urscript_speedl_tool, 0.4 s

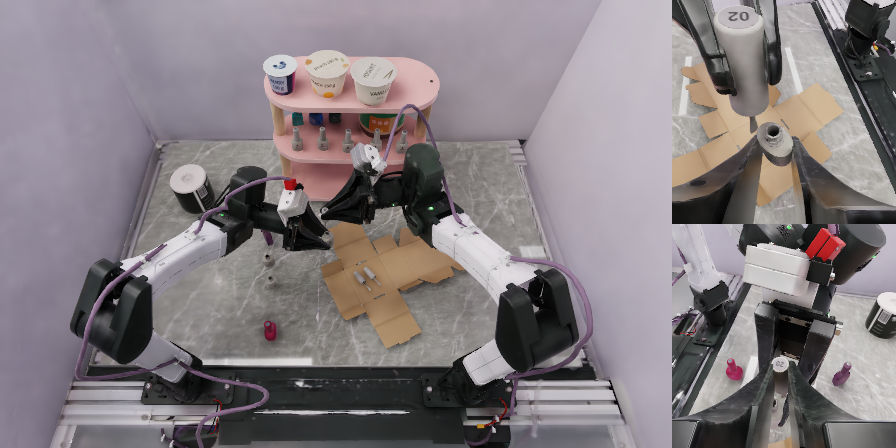R -21 648 451, -99 0 -16, -16 -4 99, 13. L -23 740 443, 97 15 -17, -17 -2 -98, 24. Camera 966, 0 84 54, 100 0 0

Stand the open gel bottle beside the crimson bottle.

speedl(in_tool([0.001, 0.000, 0.000, 0.00, 0.00, 0.00]), a=5) # right
rq_move(255) # right
speedl(in_tool([-0.001, -0.001, 0.001, 0.00, 0.01, 0.00]), a=5) # left
rq_move(255) # left
